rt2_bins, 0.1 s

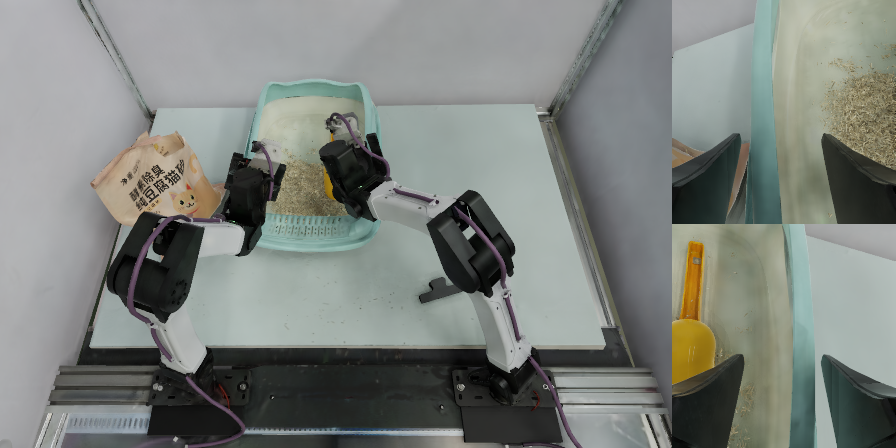R 498 -39 123, 93 -19 -33, -6 -93 37, 65. L 468 226 115, 97 7 -22, -1 -93 -37, 65. Camera -174 5 949, 51 3 -86, 1 -100 -3

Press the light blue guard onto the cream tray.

0 127 130 135 128 130 128 64 126 125 135 128 131 127 64
